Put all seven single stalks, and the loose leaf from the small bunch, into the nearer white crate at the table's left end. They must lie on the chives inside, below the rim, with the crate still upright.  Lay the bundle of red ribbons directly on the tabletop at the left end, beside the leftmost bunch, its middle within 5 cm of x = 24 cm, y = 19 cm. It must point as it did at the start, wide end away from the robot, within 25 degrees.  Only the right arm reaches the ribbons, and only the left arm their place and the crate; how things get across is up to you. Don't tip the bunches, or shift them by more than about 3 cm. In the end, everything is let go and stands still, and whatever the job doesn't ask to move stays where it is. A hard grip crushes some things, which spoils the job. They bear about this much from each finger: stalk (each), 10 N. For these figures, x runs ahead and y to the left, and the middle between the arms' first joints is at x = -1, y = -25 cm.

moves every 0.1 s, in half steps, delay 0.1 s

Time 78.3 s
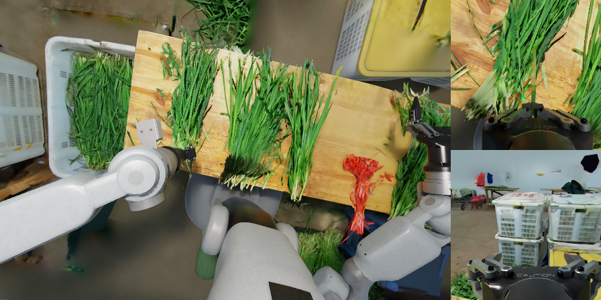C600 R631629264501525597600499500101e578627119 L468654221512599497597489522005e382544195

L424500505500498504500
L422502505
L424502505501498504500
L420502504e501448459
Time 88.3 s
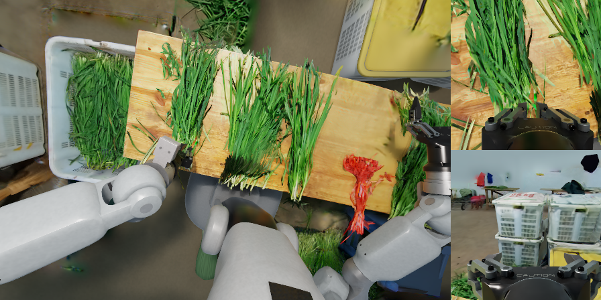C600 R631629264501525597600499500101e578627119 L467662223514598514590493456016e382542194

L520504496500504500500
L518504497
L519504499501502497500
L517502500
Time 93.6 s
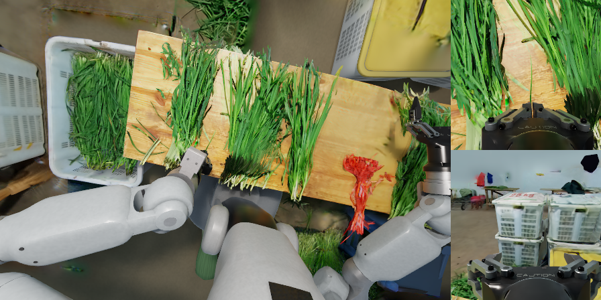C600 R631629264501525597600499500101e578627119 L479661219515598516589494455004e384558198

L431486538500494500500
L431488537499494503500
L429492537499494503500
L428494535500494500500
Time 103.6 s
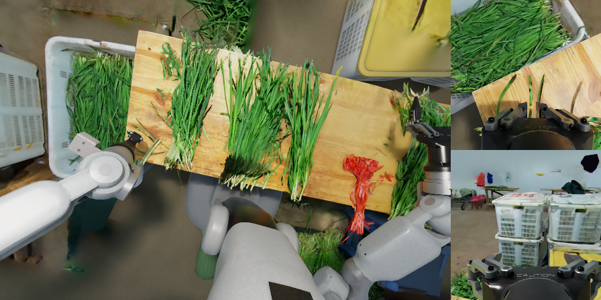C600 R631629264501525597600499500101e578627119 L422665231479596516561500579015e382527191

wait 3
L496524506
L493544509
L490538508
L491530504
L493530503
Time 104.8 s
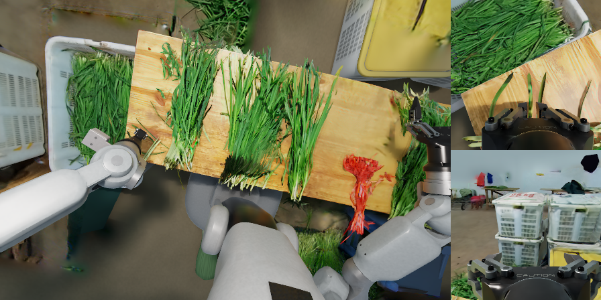C600 R631629264501525597600499500101e578627119 L422677233480597516562500579015e382538193

L496510500
L496514500
L496514500
L496512500
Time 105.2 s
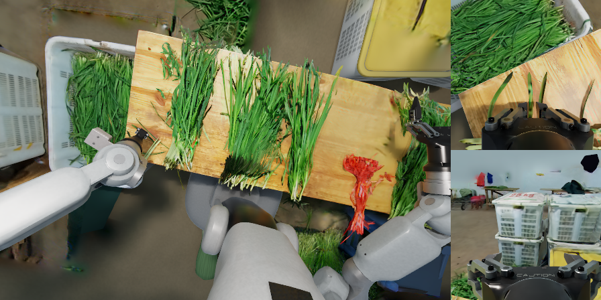C600 R631629264501525597600499500101e578627119 L421679233480597516562500579015e382540194

L497512499
L497508499
L497508499
L497502497
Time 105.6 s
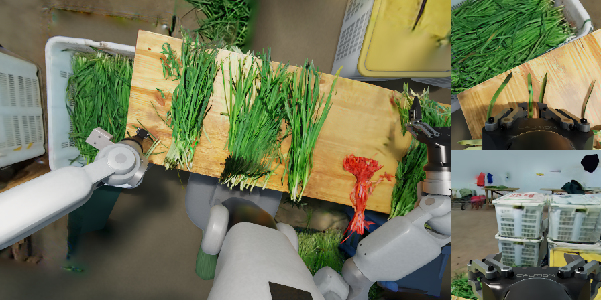C600 R631629264501525597600499500101e578627119 L421680233479596517561499579015e382541194

L497502497
L497502497
L497502497
L497502497
L497502497
L497502497
L497502497
L497502497
L497502497
L497502497
L497500497500498500491
L497498497500498500491
L478476511498500501494
L463454526
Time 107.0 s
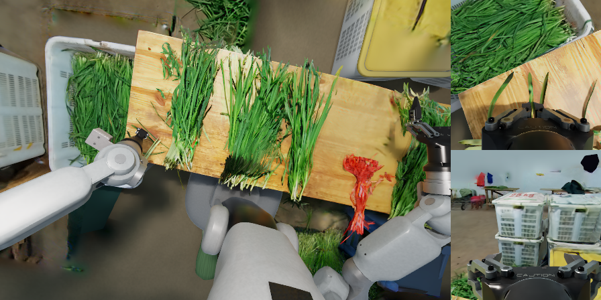C600 R631629264501525597600499500101e578627119 L421679232480597516561500579005e382538193

L449422544
L444406544
L465438531
L490480513
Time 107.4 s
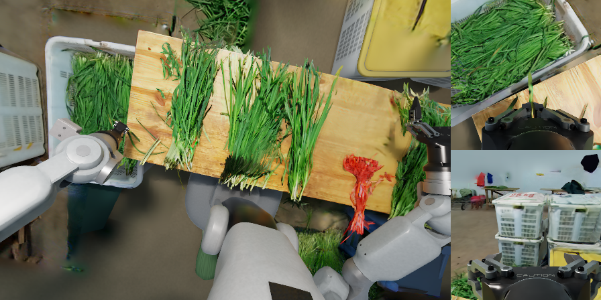C600 R631629264501525597600499500101e578627119 L411665239479597516561500579005e383524190

L504500499
hold
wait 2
L474506510500502500500
L446512522501506502500
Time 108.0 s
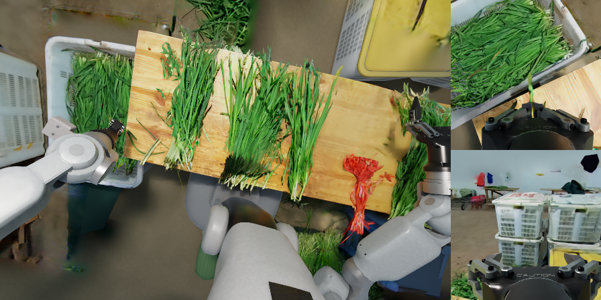C600 R631629264501525597600499500101e578627119 L411664240480597516562500579005e383522189

L426512525502504506500
L427512523
L425510524499502503500
L425508524
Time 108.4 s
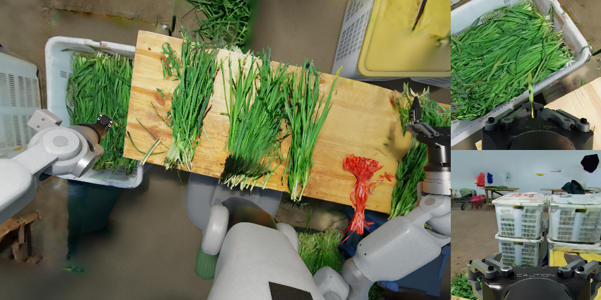C600 R631629264501525597600499500101e578627119 L399667244480597517564500577005e383522189

L425516524e494514491
L427524521e493524494
L437526519
L446538515
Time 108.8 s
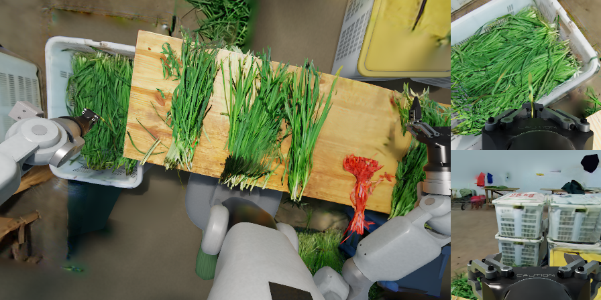C600 R631629264501525597600499500101e578627119 L386671248479596517565501576005e383525189

L455554512
L460558503
L461560505
L465564503
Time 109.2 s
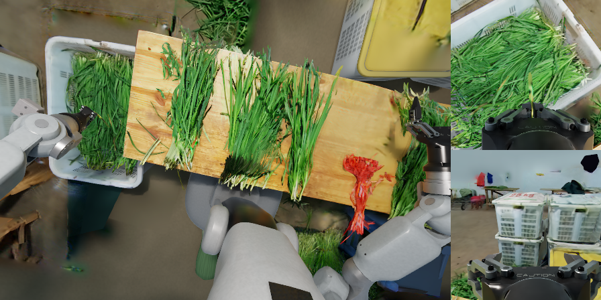C600 R631629264501525597600499500101e578627119 L379681250479596517565500576005e382533191

L468564500
L470562501
L470566501
L474564500
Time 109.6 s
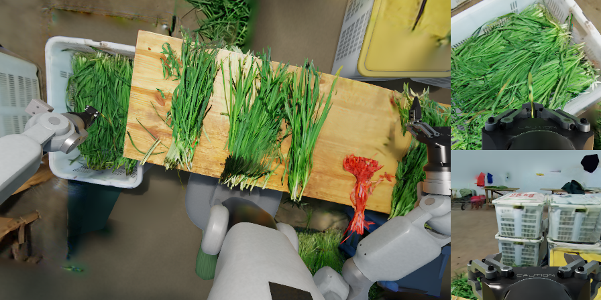C600 R631629264501525597600499500101e578627119 L374694251479596517565500576005e382544194

L473564498
L474568500
L475566497
L476564499
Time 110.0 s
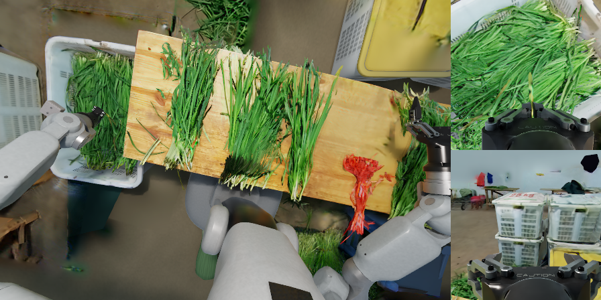C600 R631629264501525597600499500101e578627119 L371708251480596517565500576005e384556196

L474566500
L477564496
L474564495
L475566497
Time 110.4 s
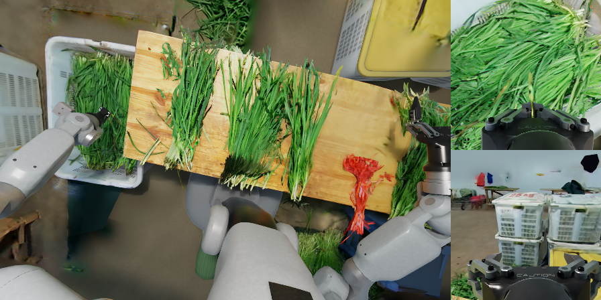C600 R631629264501525597600499500101e578627119 L368721251480596517565500576005e387568198

L479562496
L480536499
L483526500e514536492
L486528503e516538491
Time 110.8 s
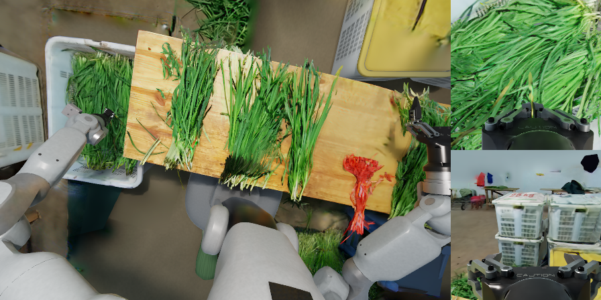C600 R631629264501525597600499500101e578627119 L365731250479596517565501576005e392579199

L493532499
L487524501
L488516503
L490514502
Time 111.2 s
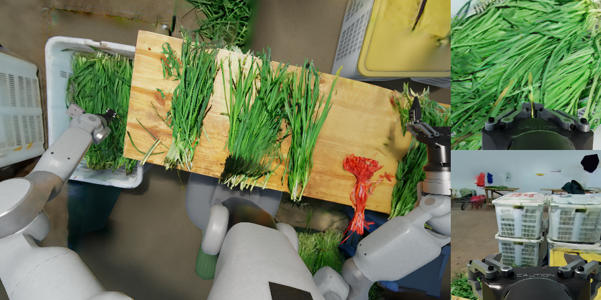C600 R631629264501525597600499500101e578627119 L364737250479596517565501576005e395586198

L494514500
L494514500
L494514500
L494510500
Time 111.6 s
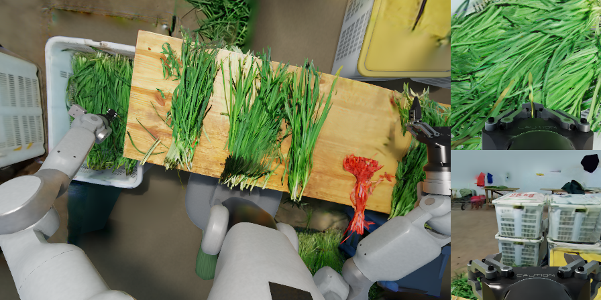C600 R631629264501525597600499500101e578627119 L364740250479596517564501576005e397589198

L494504500
L496500501
hold
hold
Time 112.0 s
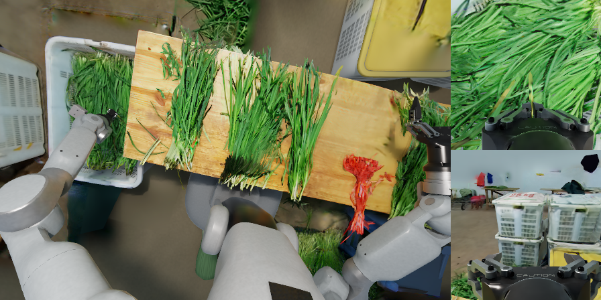C600 R631629264501525597600499500101e578627119 L363741250479596517564501577005e398590198

hold
L499498503500500500512
L499494503500500500512
L512452504499502498509
L526412505499504496500
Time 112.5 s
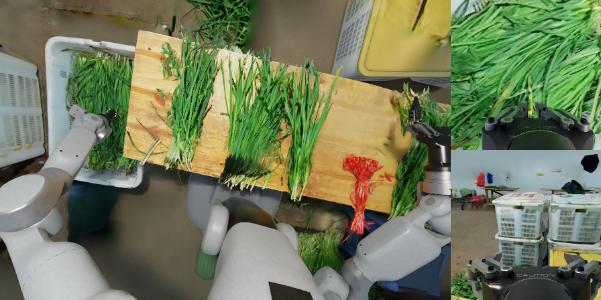C600 R631629264501525597600499500101e578627119 L363739250479596516565501576015e396588198

L538390508498504494500
L553394504497504493500
L555392502497506493500
L552390501495506493500
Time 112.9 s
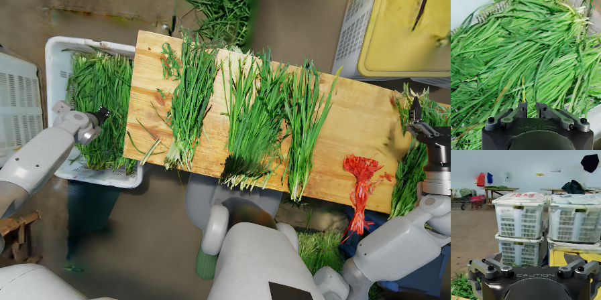C600 R631629264501525597600499500101e578627119 L368718251481597515566501575016e386567197

L554392500495504493500
L555392504497504493500
L556392501498506494500
L560394499498506494500
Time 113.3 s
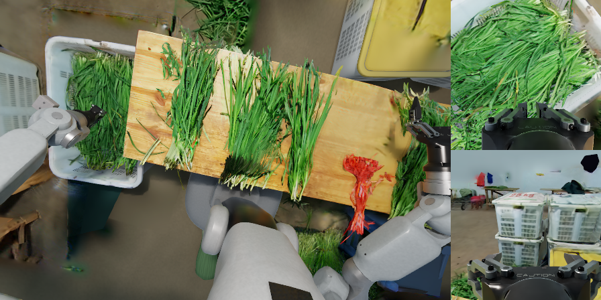C600 R631629264501525597600499500101e578627119 L377696251485598513568501573016e382546195

L569398494498506494500
L570400491498506494500
L581414482498506494500
L588424477496506495500
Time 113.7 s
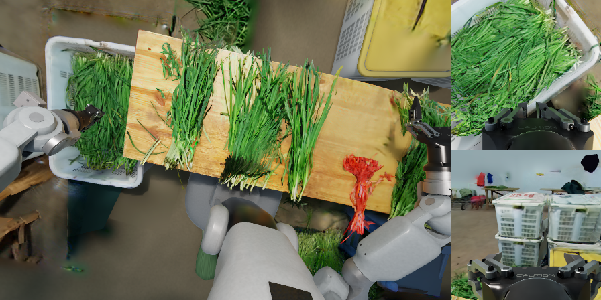C600 R631629264501525597600499500101e578627119 L389675250488599512570500571016e382529191

L588456471496506495500
L579478472501506497500e504480500
L571492467e503490501
L569492468499504496500
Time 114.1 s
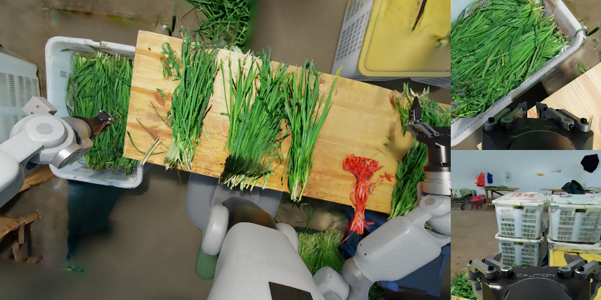C600 R631629264501525597600499500101e578627119 L404667244490599511573500569016e383522189

L569492468
L563492470
L544494480
L537496485
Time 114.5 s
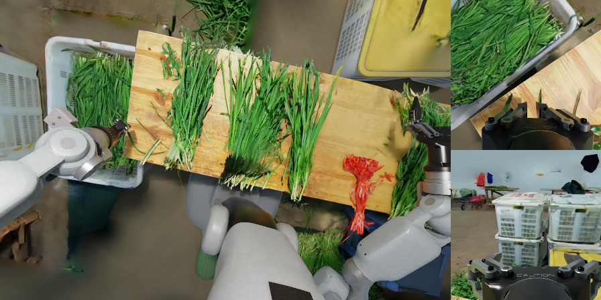C600 R631629264501525597600499500101e578627119 L416666238491599511573499568016e383522189

L533496487
L537496485
L528496489499502498500
L522496491
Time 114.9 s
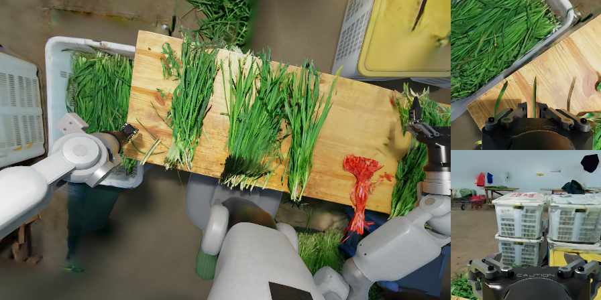C600 R631629264501525597600499500101e578627119 L421666235491599510573499568016e383523189

L517496493e496510491
L517496495e496510489
L517500489
L516498491
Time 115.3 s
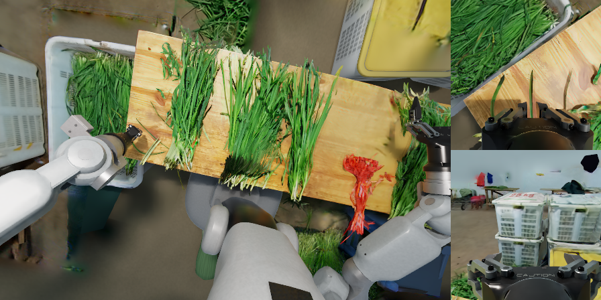C600 R631629264501525597600499500101e578627119 L425665234492599511574499568016e382525188

L514498492
L509498496
L506500498
hold
